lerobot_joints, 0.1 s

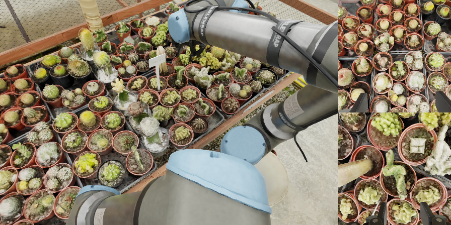R joints -90 -77 -121 -65 95 61, 411 -380 233, 12 7 -99, -87 -48 -13, 47. L joints -45 -54 -110 -85 72 41, 375 336 449, 48 1 -88, 0 -100 -1, 88. Camera -74 52 789, 45 -33 -83, -59 -81 0
{"right_j1.pos": -89.7, "right_j2.pos": -77.4, "right_j3.pos": -120.9, "right_j4.pos": -64.7, "right_j5.pos": 95.4, "right_j6.pos": 61.2, "right_grip.pos": 54, "left_j1.pos": -45.4, "left_j2.pos": -54.3, "left_j3.pos": -109.7, "left_j4.pos": -85.0, "left_j5.pos": 72.4, "left_j6.pos": 40.8, "left_grip.pos": 100}

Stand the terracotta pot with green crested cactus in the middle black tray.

{"right_j1.pos": -89.8, "right_j2.pos": -76.9, "right_j3.pos": -120.3, "right_j4.pos": -65.8, "right_j5.pos": 95.4, "right_j6.pos": 61.1, "right_grip.pos": 54, "left_j1.pos": -45.4, "left_j2.pos": -54.3, "left_j3.pos": -109.7, "left_j4.pos": -85.0, "left_j5.pos": 72.4, "left_j6.pos": 40.8, "left_grip.pos": 100}
